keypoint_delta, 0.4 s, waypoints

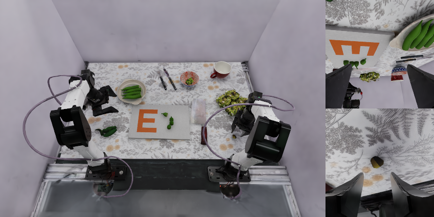R 385 886 400, 2 100 6, 88 1 -48, 44. L -272 801 532, 27 96 13, -22 -7 97, 93. Camera 934, -1 85 53, 100 2 0

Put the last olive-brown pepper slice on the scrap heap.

R497535497498501499507499496 L500500500500500504501500495
